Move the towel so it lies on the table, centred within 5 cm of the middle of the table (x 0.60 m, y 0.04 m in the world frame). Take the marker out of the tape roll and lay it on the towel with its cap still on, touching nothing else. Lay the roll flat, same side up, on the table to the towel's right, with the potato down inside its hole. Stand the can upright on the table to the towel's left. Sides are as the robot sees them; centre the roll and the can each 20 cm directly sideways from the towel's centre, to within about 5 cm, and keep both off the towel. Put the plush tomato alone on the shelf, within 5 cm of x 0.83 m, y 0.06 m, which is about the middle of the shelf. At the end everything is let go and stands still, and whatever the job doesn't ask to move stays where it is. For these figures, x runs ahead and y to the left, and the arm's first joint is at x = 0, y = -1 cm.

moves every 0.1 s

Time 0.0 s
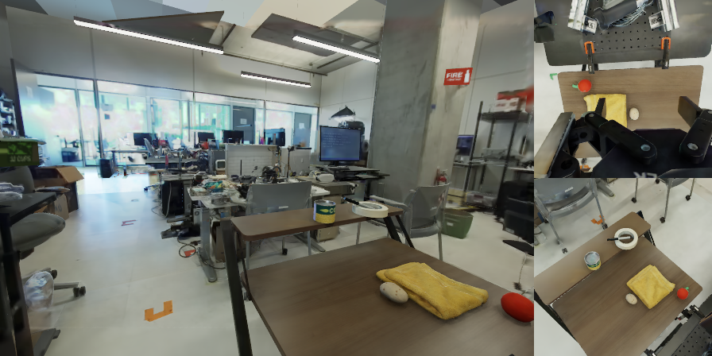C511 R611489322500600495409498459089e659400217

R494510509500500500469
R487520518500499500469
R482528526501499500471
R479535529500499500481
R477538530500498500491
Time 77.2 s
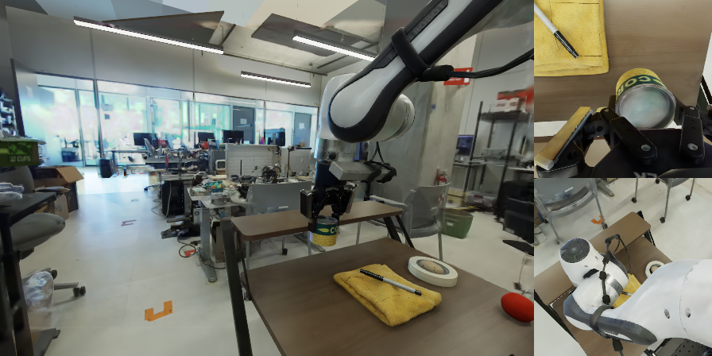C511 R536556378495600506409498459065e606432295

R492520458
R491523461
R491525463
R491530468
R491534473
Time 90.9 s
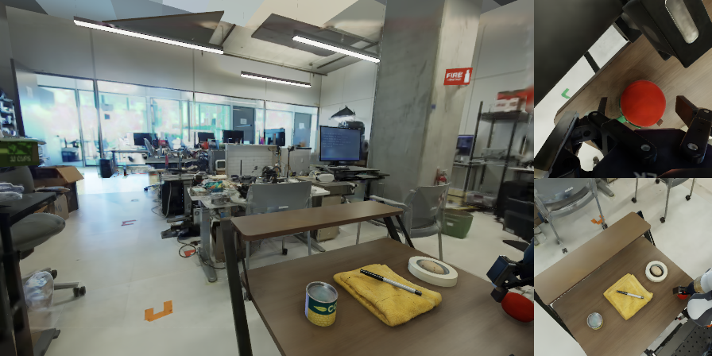C511 R641588358490598518405485527084e656427305

R500501500
hold
R501498500
R500498500
R500498499
R500498499
R500498499
R500498499
R500498499
R500498499
R500498499500499500460
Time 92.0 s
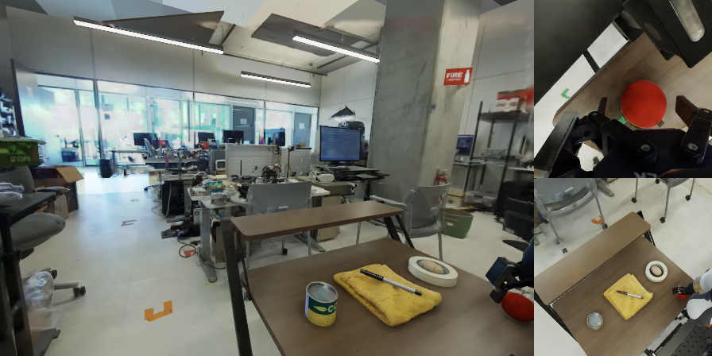C511 R641588359490598519405485527083e656428306

R500498499500499500460
R500498499500499500460
R500498499500499500460
R500498499500499500460
R500499498500500500460
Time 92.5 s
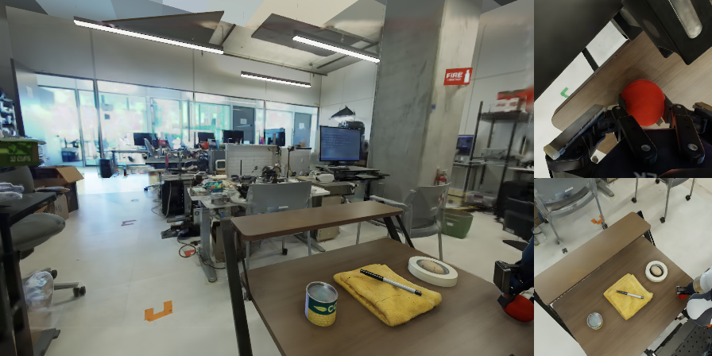C511 R640588359490598519405485526043e656427306

R501499498499500500460
R501500497499500500460
R501500498499500500460
R501500498499500500460
hold
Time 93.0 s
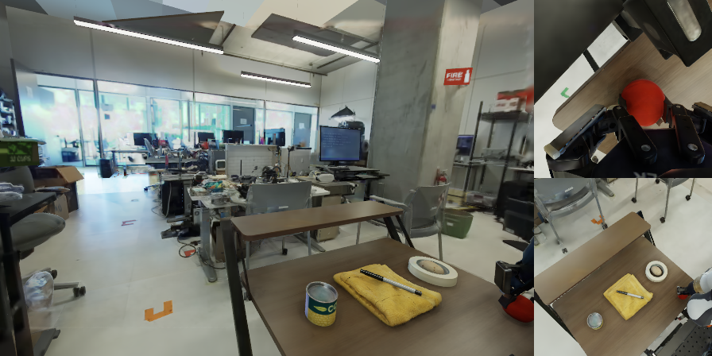C511 R641588359490598519405485526043e656427305

hold
hold
hold
R497489502
R495477503
R482466514
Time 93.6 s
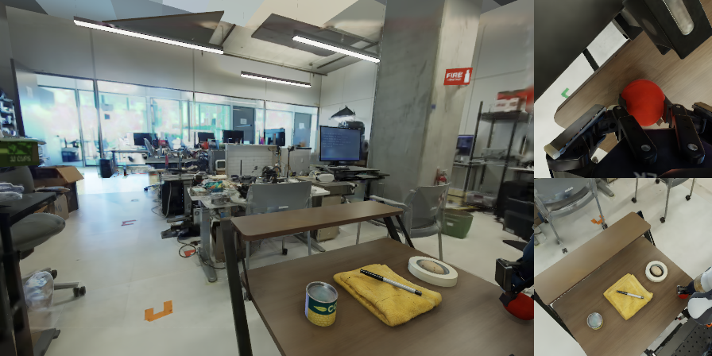C511 R641585359490598518404486526043e655425304

R468457523
R458459528
R454465531
R456473531
R470485523501503500490
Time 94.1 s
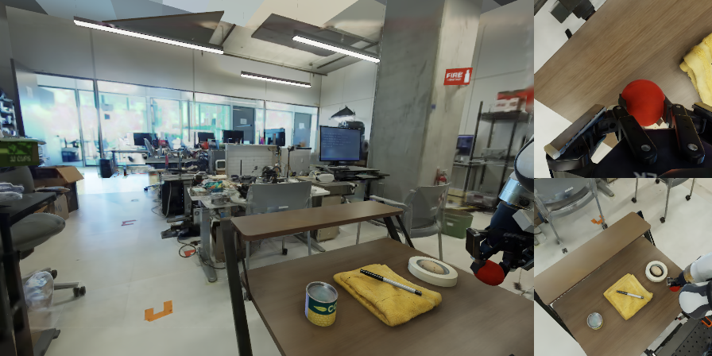C511 R627572368490598518404486523043e645417296

R472490524501503501490
R471491526500504501490
R466489531500504501490
R471492526500503501490
R467491527500503501490
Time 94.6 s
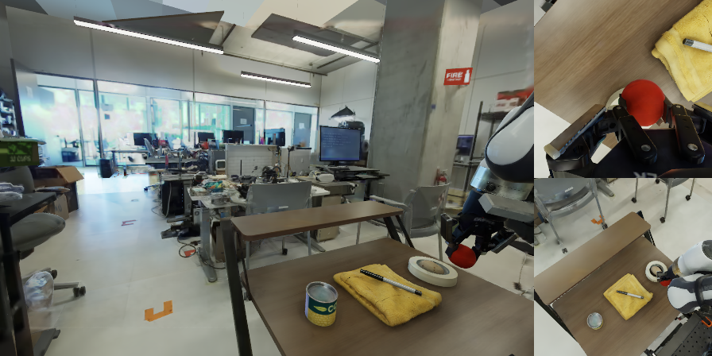C511 R618567375490598518404486523043e639416295

R466491528500503501490
R462490532500503501490
R469494527
R467495528
R466497530
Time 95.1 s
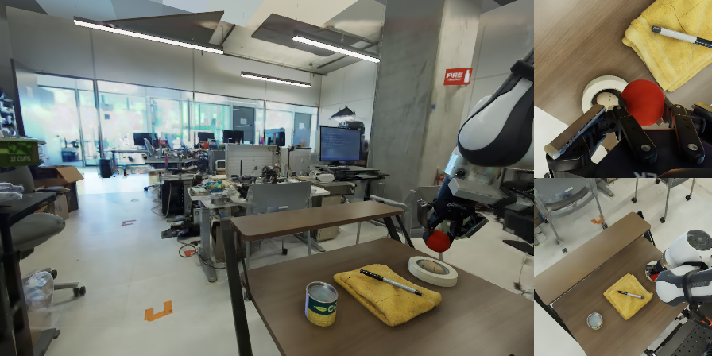C511 R608561382490598518404485524043e634416294

R461497534
R468501528
R466502530
R465503531
R461501536
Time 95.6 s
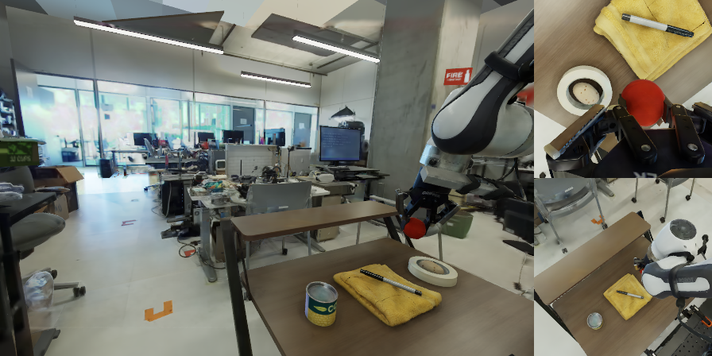C511 R597556390489598518404485525043e629418295

R468504530
R465504531
R464504532
R459502536
R466505529
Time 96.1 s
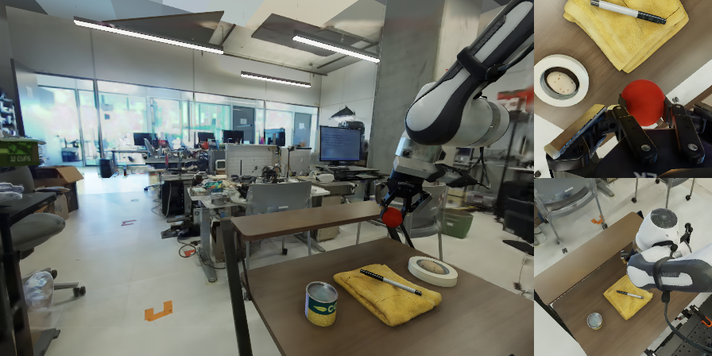C511 R587552399489598518404485525043e625422297

R464505531
R462506532
R457504536
R464507530
R462508531
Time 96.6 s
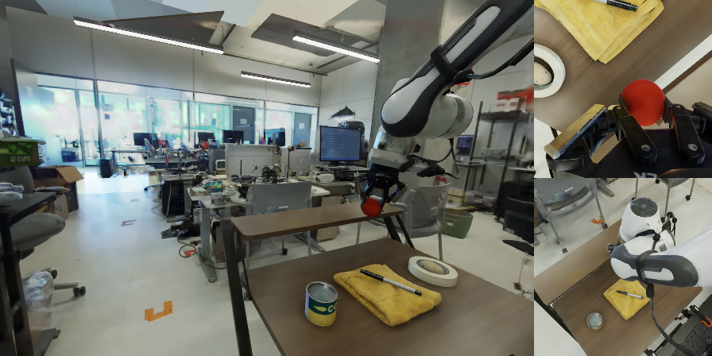C511 R576548407489598518404485525043e620427300

R460509532
R456507536
R463509530
R461511531
R459513533
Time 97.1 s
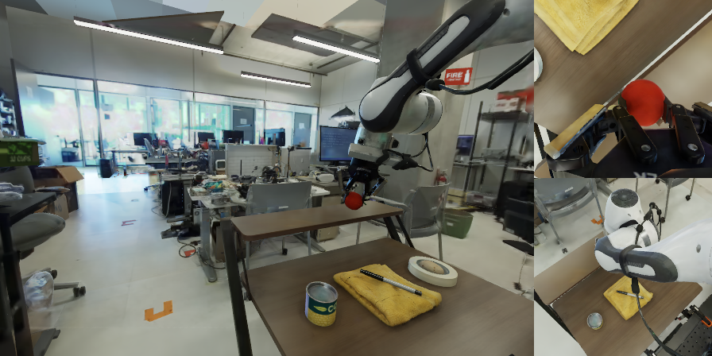C511 R566546415489598518404485525043e616435304

R456513534
R461514530
R463519527
R467523524
R470524522
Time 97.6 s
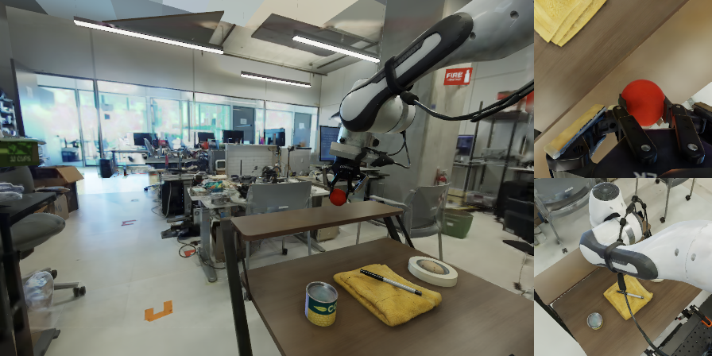C511 R557546423490598517404485525043e612446308

R472524519
R475523517
R478520513
R482521509
R485522506
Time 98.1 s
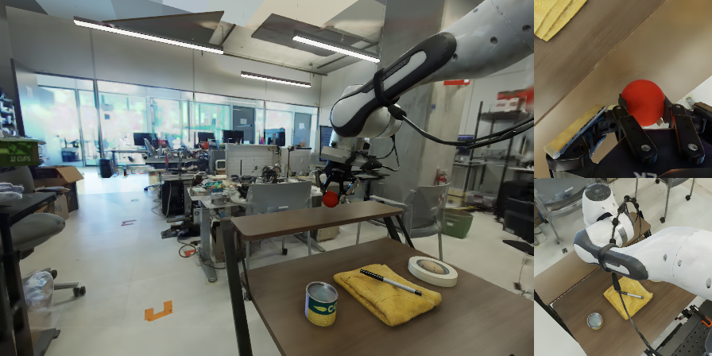C511 R553549427490598518404485525043e610455311

R487523504
R488524502
R488523502
R488520502
R488517502
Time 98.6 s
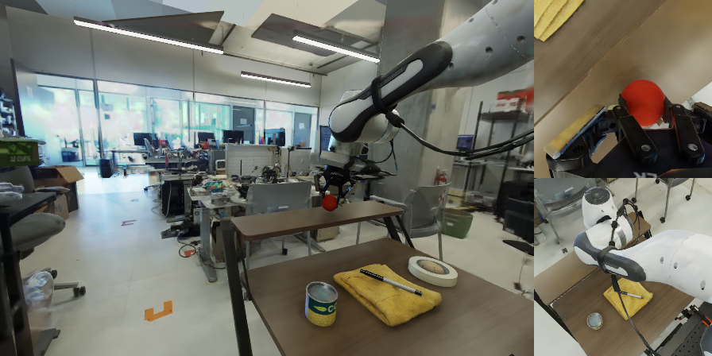C511 R553552427490598517404486525043e610458311

R488515502
R488514501
R489514501
R489514500
R490513500
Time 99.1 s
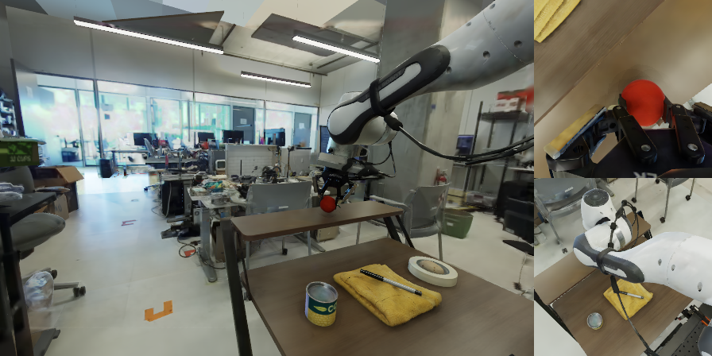C511 R551554427490598518404486526043e609459312

R493510501
R496505502
R499500503
R500498503
R501498501
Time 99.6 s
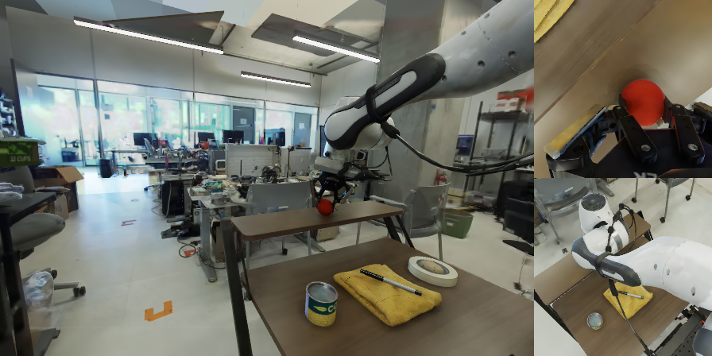C511 R550556428490598518404486526043e608462312

hold
hold
hold
R500500499500500500540
R501499499500500500540
R501499499500500500540
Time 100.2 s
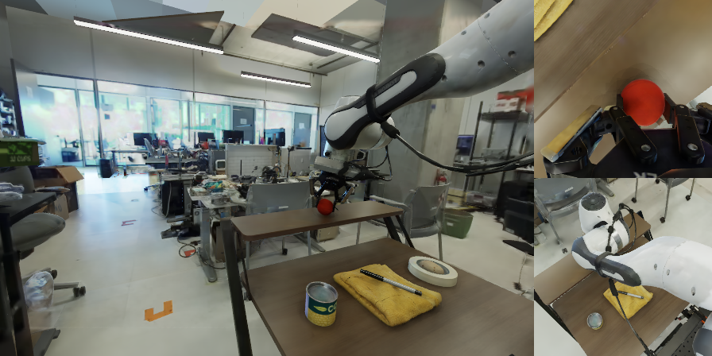C511 R550556428490598519405485526054e608462312

R501499499500500500540
R502489496500500500531
R503479494500500500522
R506462484499500500513
R510449473
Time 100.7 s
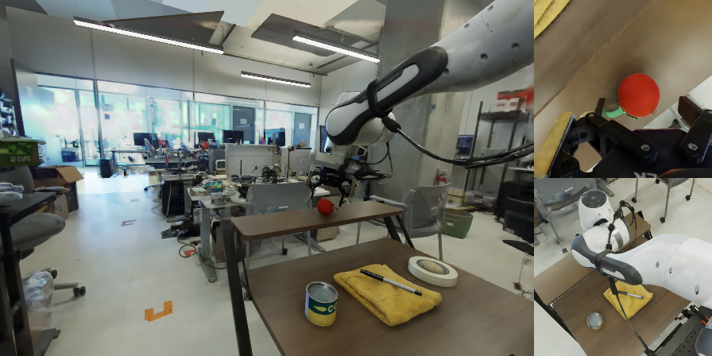C511 R550551429489597520405484526089e609458311

R512452459
R514461447
R516473441
R518483436
R520489434
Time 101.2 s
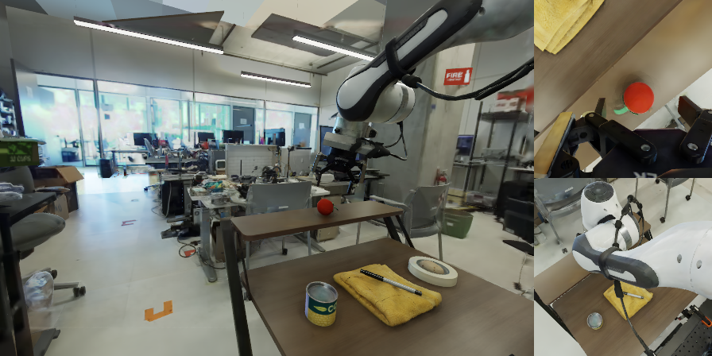C511 R552539416489597520405484526089e611438303

R520491436
R521492436
R520491436
R519491438
R519492438
